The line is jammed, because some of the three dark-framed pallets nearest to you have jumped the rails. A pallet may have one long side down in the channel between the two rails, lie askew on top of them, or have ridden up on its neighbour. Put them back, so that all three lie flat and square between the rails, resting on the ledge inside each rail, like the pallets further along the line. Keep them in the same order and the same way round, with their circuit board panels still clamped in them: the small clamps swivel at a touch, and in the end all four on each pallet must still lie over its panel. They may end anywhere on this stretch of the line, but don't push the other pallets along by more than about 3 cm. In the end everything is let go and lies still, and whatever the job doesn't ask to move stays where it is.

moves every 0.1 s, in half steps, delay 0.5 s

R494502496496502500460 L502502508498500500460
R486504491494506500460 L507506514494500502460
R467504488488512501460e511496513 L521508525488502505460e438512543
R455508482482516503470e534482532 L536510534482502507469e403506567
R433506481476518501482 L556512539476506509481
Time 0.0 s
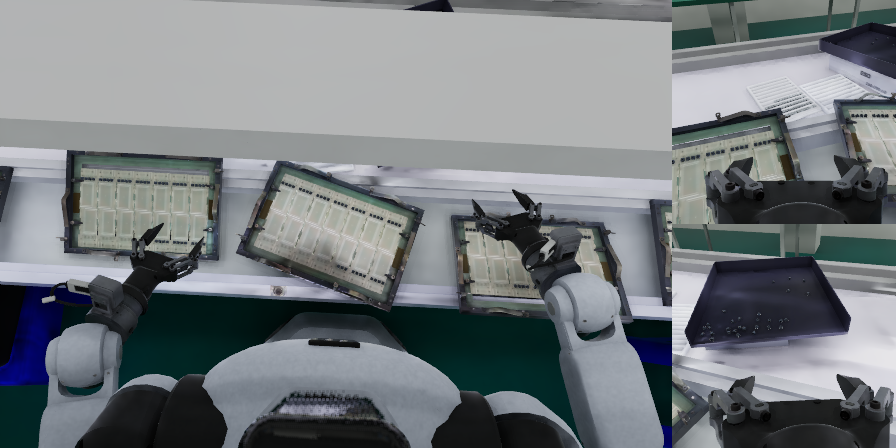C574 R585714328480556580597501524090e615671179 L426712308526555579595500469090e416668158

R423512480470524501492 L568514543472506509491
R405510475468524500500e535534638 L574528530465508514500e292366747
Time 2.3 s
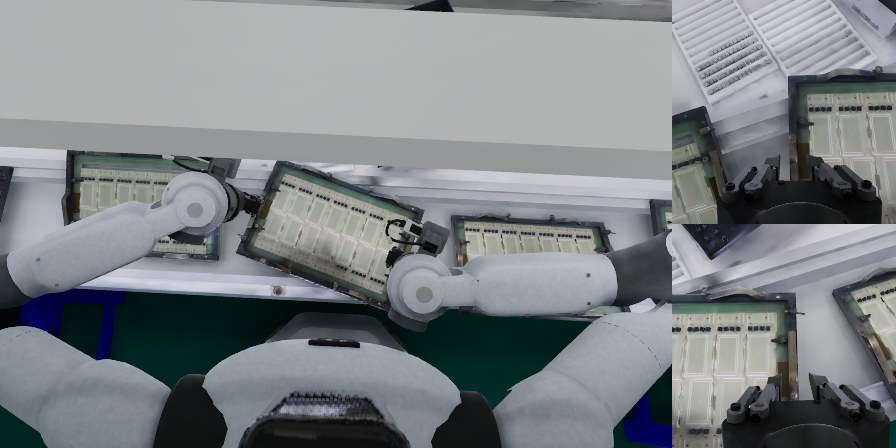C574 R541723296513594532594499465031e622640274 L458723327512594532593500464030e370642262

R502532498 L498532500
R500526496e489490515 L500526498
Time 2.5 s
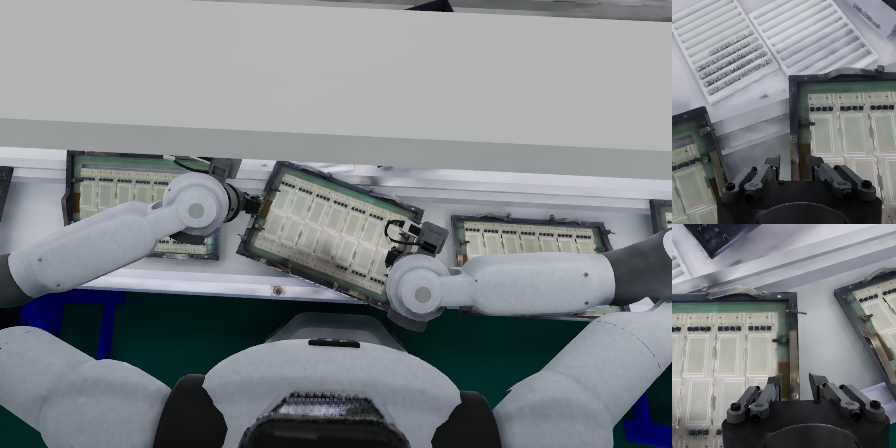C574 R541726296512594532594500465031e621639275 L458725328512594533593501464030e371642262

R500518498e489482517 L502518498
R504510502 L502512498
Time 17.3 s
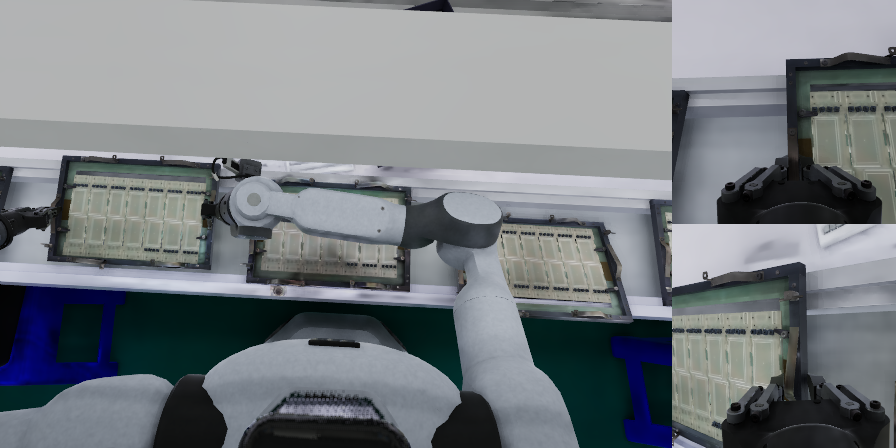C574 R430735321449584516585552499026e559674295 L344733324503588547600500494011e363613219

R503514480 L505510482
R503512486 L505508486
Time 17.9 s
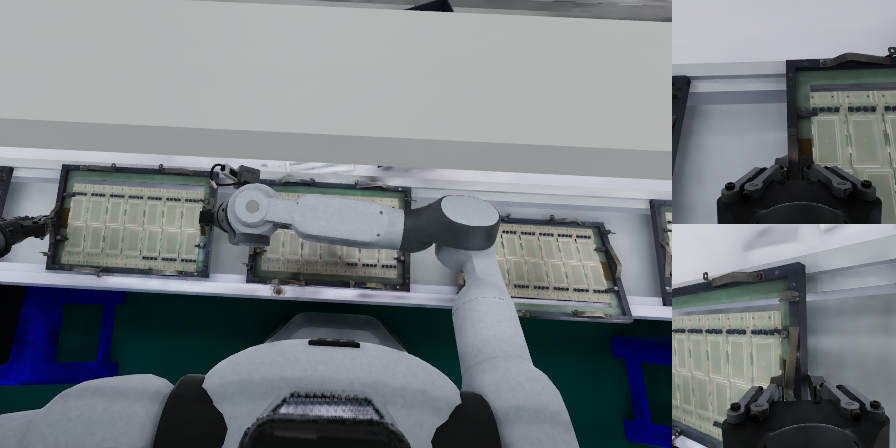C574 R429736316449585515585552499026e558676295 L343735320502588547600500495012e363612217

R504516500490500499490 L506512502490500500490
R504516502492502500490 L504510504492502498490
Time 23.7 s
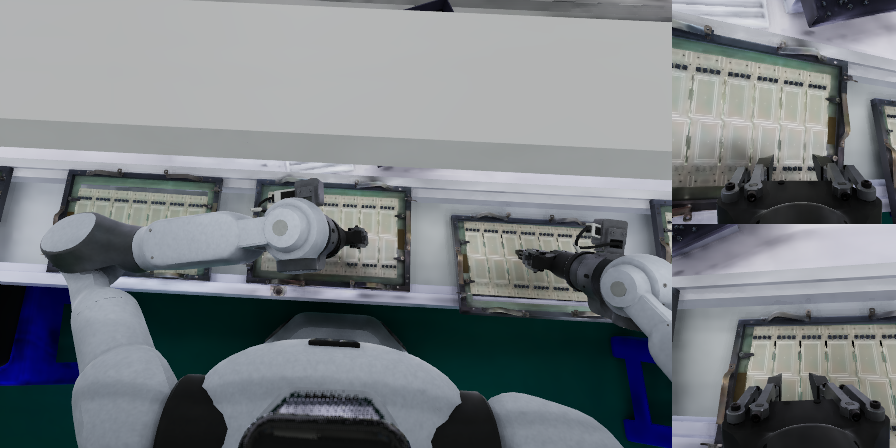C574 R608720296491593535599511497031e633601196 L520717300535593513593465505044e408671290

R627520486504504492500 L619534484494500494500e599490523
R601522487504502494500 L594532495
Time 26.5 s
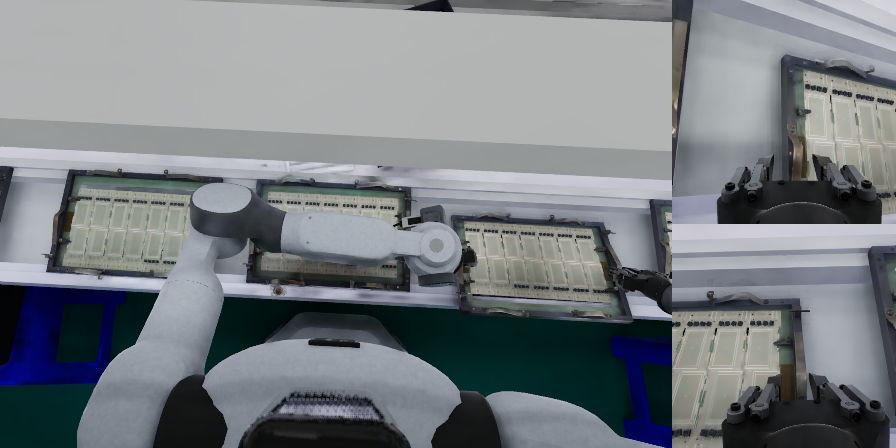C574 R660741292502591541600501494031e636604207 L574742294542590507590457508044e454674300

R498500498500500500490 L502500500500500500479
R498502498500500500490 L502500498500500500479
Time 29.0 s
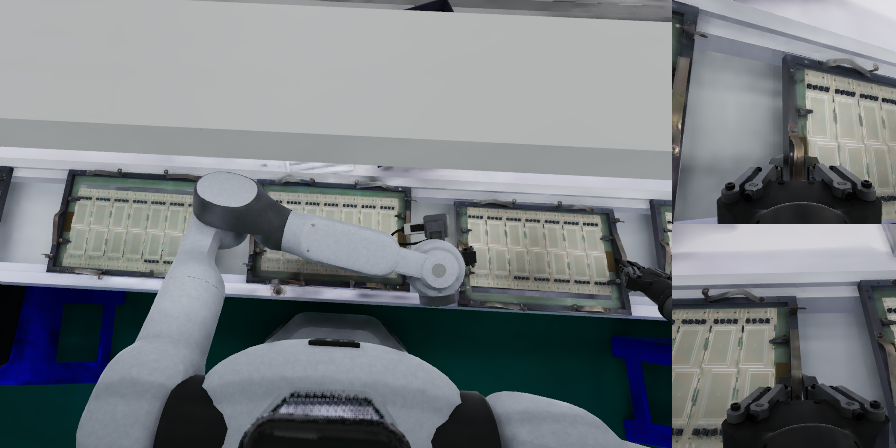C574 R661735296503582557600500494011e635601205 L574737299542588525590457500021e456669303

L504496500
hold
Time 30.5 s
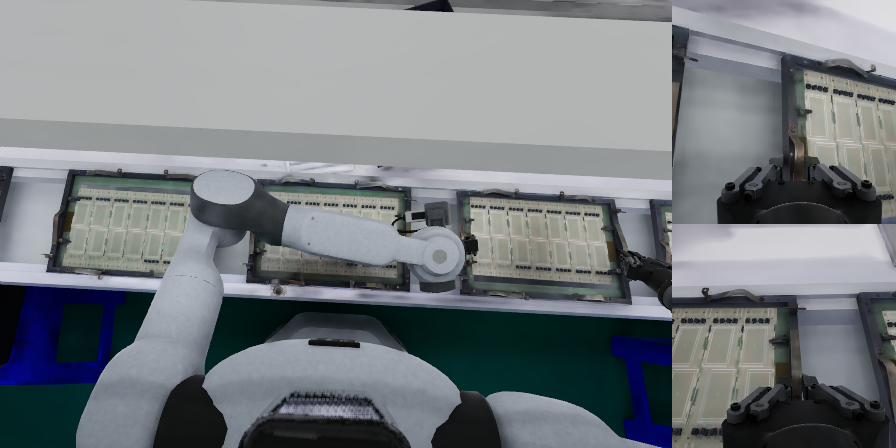C574 R662736302503581558600500494012e636605206 L576737306543587525590456499022e455668304

R492514498508498502490 L494516498508498502490
R494512496506500502490 L496514498508500502490
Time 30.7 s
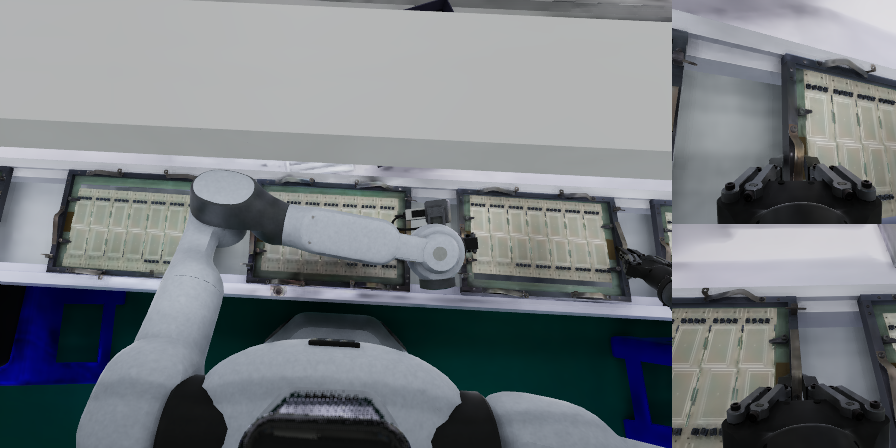C574 R662736303504581558600500494012e637605207 L576737307543587525590455499022e455668304

R494512494506500502490 L496514496506500502490e501518490
R494508496 L496512496e500516490
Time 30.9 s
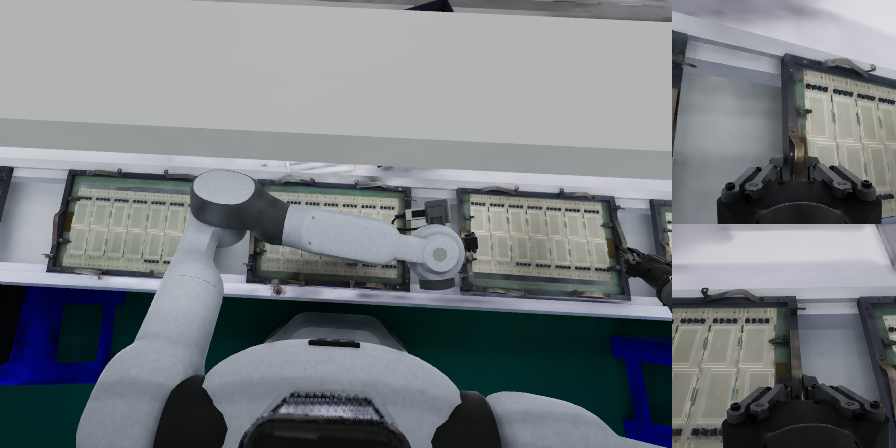C574 R662736304504580560600499494012e637606207 L576737307544586527589455497022e455668304

R492508496 L494508496
R492504500 L494506498
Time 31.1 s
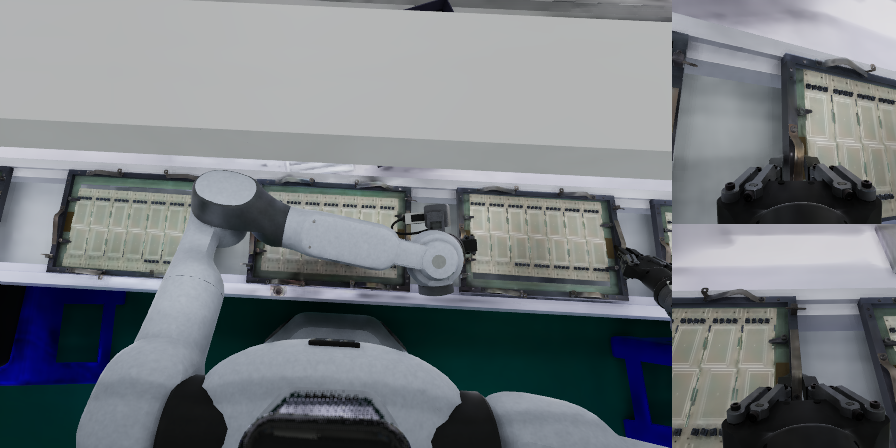C574 R662737304504578563600499495012e637606207 L576738307543585530589455497022e456668304

R492504500 L494506498
R492504500 L494506498
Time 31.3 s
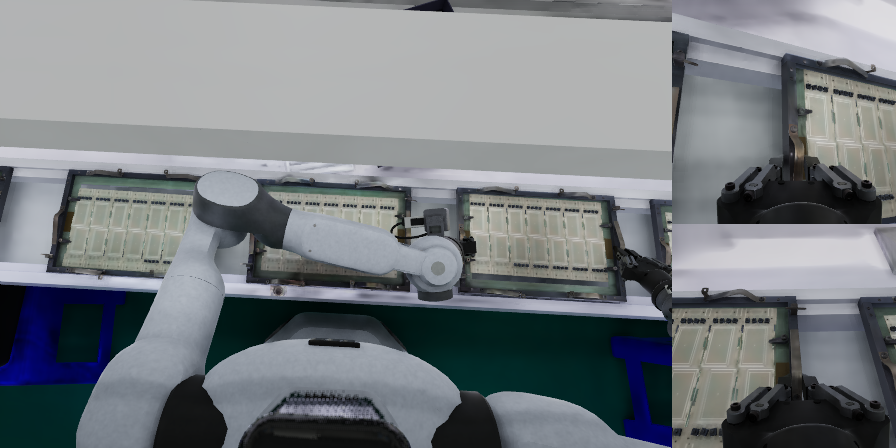C574 R662737303504576565600500494012e637607207 L576739307544584533589455495022e456669303

R492504500 L494506498
R494504500 L496506498
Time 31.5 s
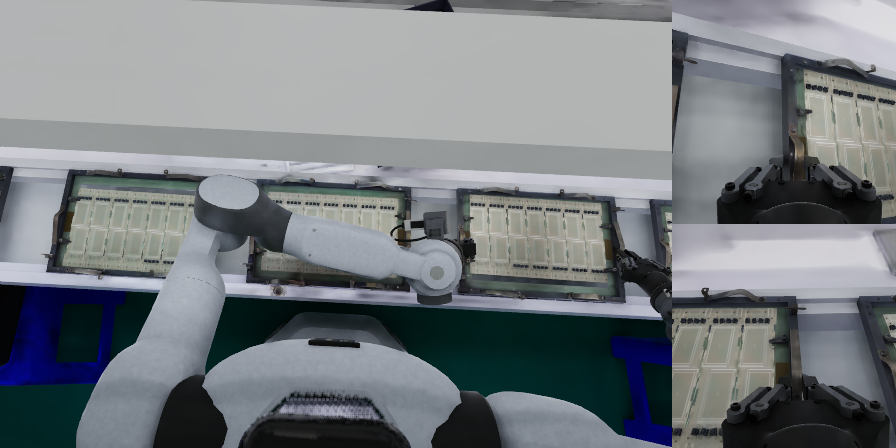C574 R662738303504576565600500494012e637607208 L576739307544584533589455495022e456670303

R494502500 L498504498
R496500500 L498504498
R496500500 L498504498
hold
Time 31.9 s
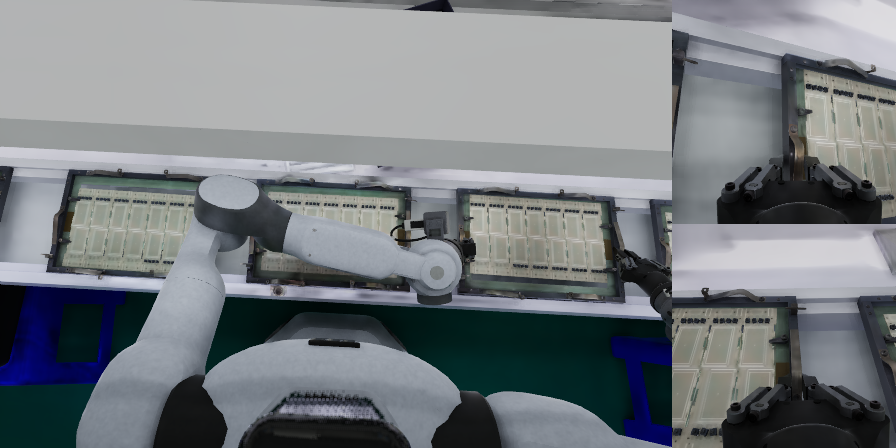C574 R662738303504576565600500494012e637607208 L576739307543584533589456495022e456670303

hold
hold
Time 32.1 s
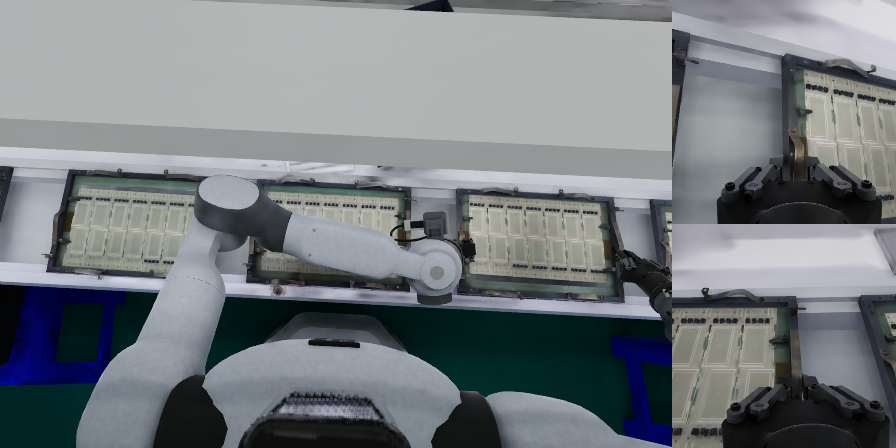C574 R662738303504576565600500494012e637607208 L575740307543584533590456495022e456670302

R498500500500500500519 L500502500500500500524
R498500500500500500519 L500500500500500500524
R500502498498500500516 L500500500500500500520
R512500497498502498505 L490508500500500504506
R512500497 L490510502
R508500498 L492506502
R506500498 L494504500
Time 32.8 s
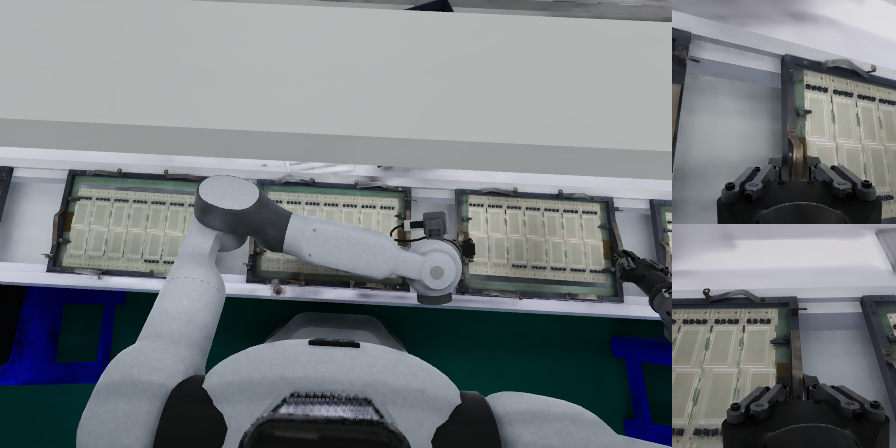C574 R660738303502576565600501495026e637607208 L577738306544583533589455495040e456670302

R504492498 L492496500
R502484498 L490486500
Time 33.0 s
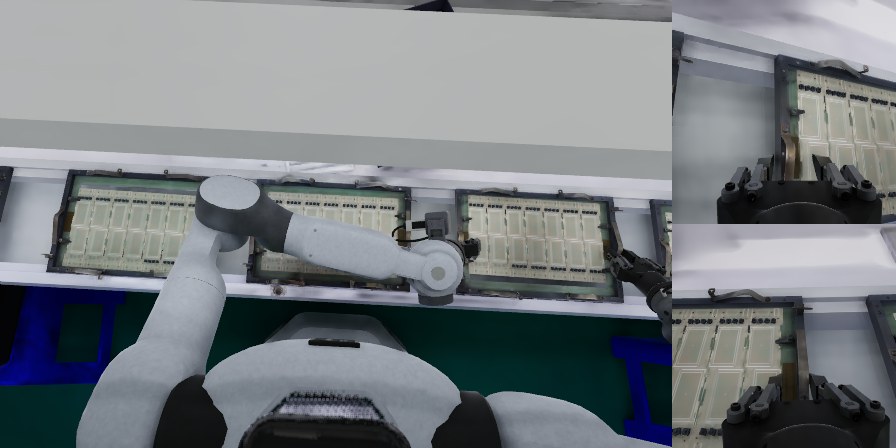C574 R660738303502576565600501495030e637607208 L576739306544584533589455495044e456670302

R502458502 L490462502
R498440502 L490442502
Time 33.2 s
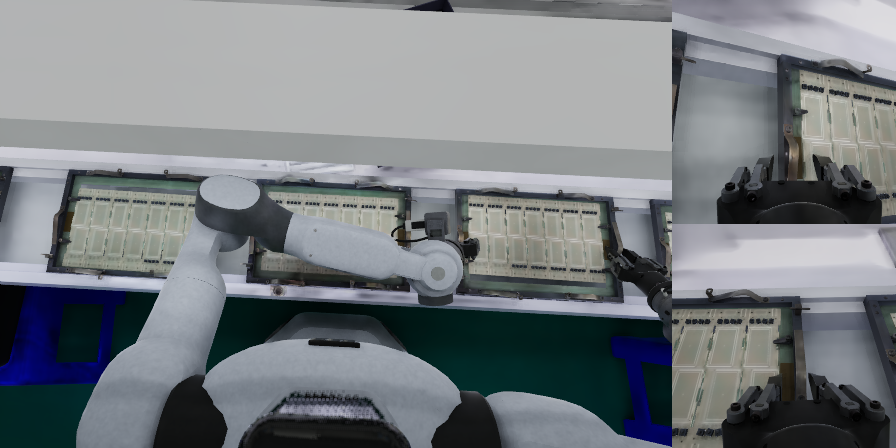C574 R661738303503576565600501495030e637607208 L576739306544584533589455495045e456670302

R500432504 L494430502
R496434502 L496430500
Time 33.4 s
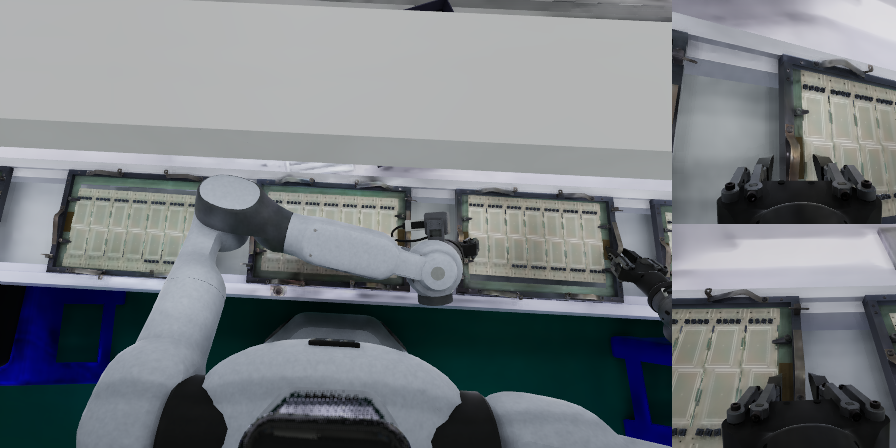C574 R661738303503576564600500495030e637607207 L575739306543584533590456495045e456670303

R496450504 L500448502
R496468504 L500466502
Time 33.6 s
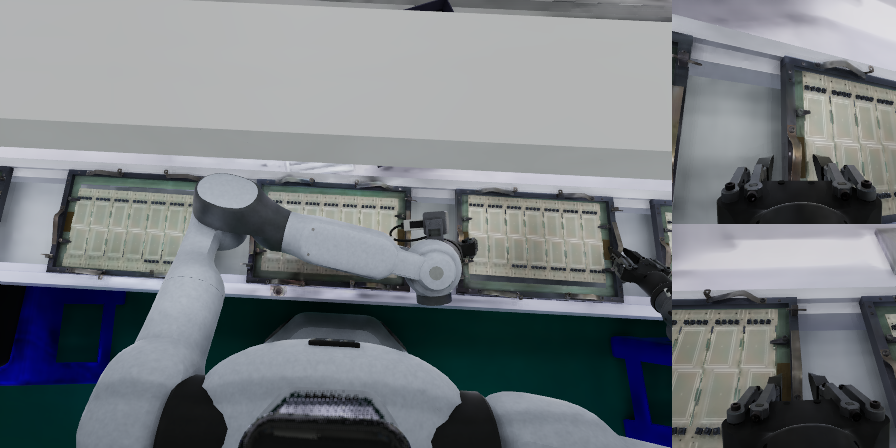C574 R661735303503577564600500494030e636604206 L574736306542584533590457495045e455668304

R494486502 L500486500
R498494500 L500494500
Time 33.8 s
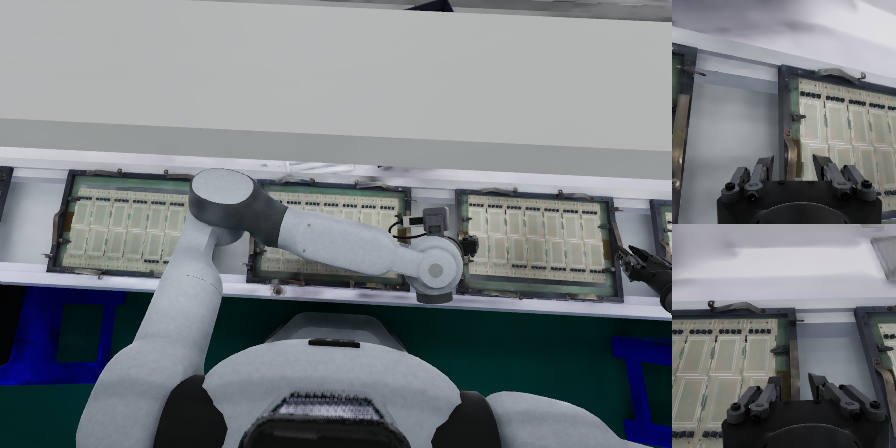C574 R662728303504576564600500494030e634600204 L573730306543584533590457495045e455666305

hold
hold
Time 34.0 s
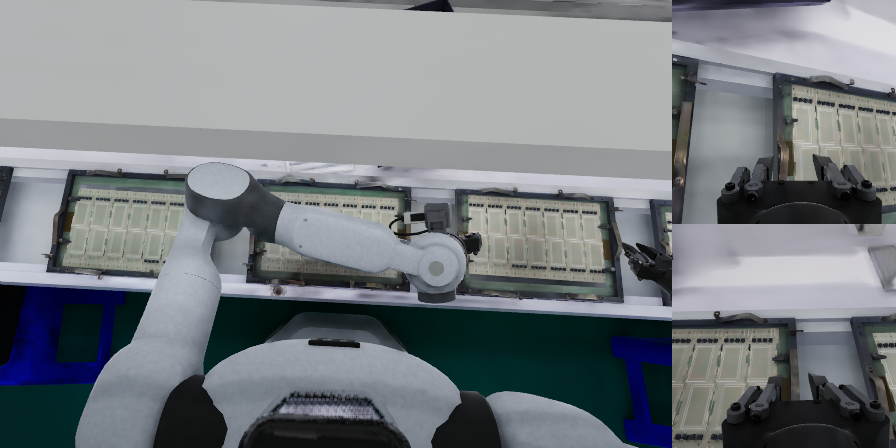C574 R662723303504576564600500494030e633597202 L573724306543584533590456495045e454664306

hold
hold
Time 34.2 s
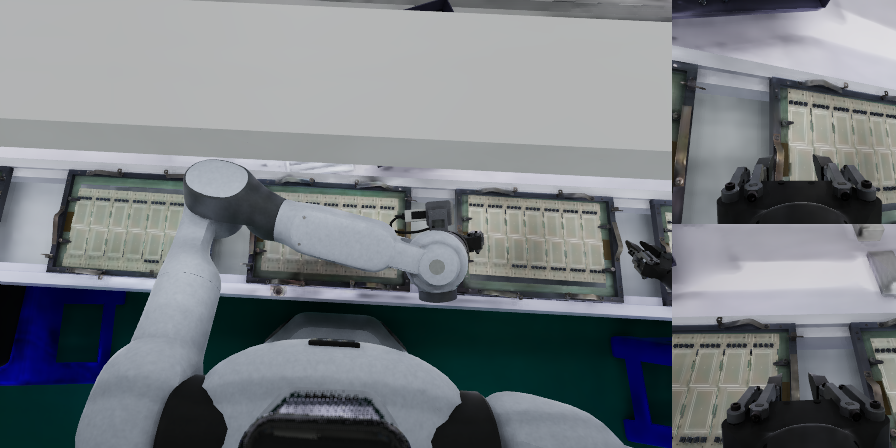C574 R662721303504576565600500494030e633596201 L573722306543584533590456495045e455663306

hold
hold
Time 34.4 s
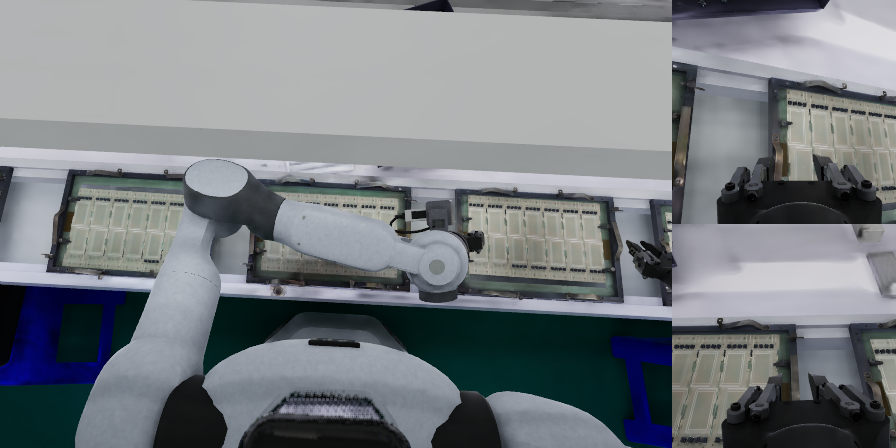C574 R662721303504576565600500494030e632596201 L573722306543584533590456495045e455663307

hold
hold
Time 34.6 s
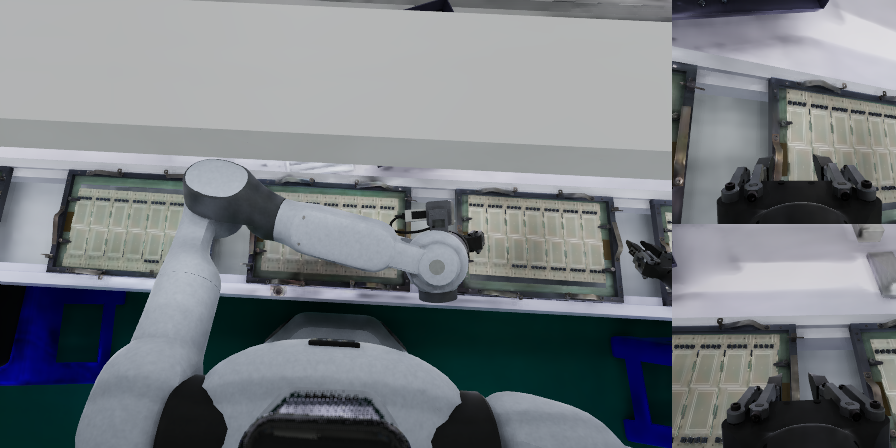C574 R662721303504576565600500494030e632596201 L573722306543584533590456495045e455663307

hold
hold
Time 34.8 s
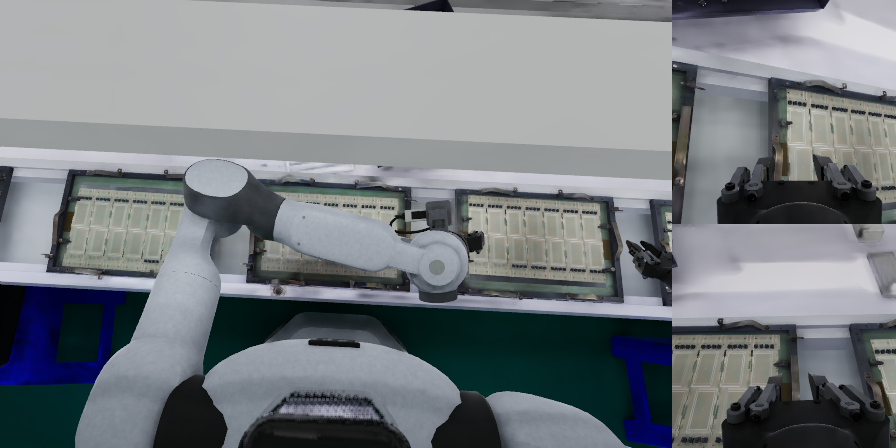C574 R661721303503576565600500494030e632596201 L573722306543584533590456495045e454663307

hold
hold
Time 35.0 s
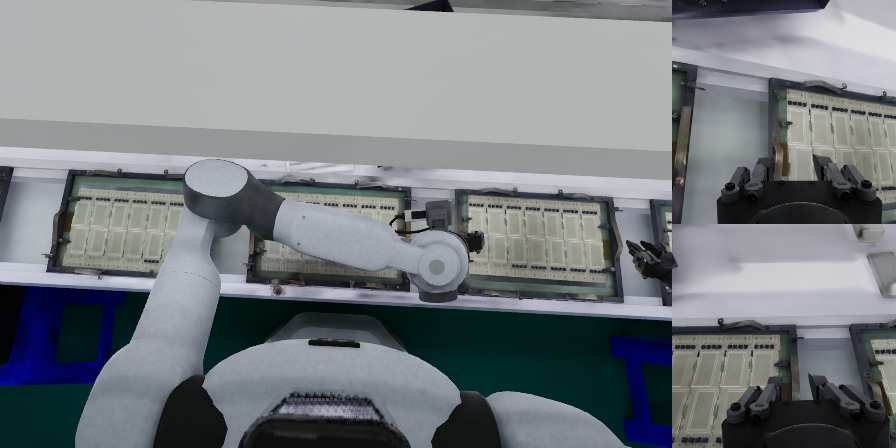C574 R661721303503576565600500494030e632596201 L573722306543584533590456495045e454663307

hold
hold
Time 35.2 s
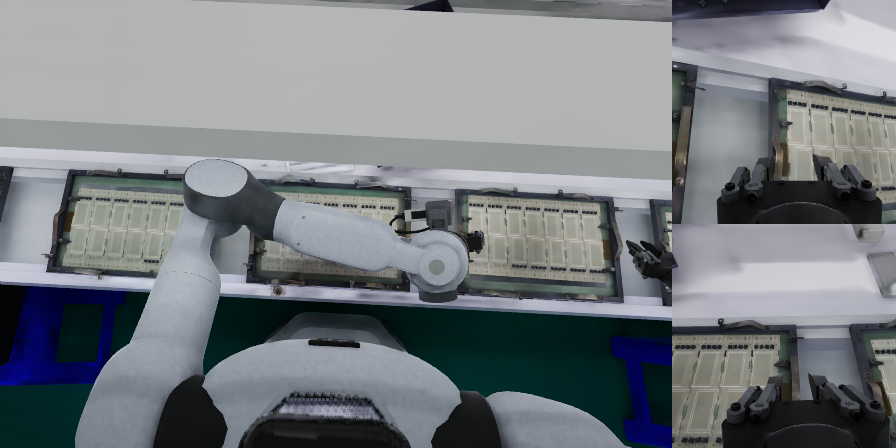C574 R661721303503576565600500494030e632596201 L573722306543584533590456495045e454663307

done
